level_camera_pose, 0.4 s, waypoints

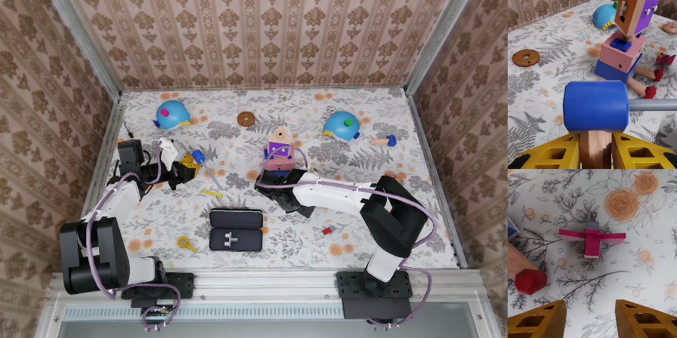R 130 890 395, 33 86 40, 81 -4 -58, 33. L -196 800 470, 80 38 46, 54 -13 -83, 18. Camera 958, -2 87 49, 100 3 0
R533723349533586540581496442033 L451700368580538546554487417018

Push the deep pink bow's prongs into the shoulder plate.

R534723350546569555578498437032 L455693366587527542544501410000
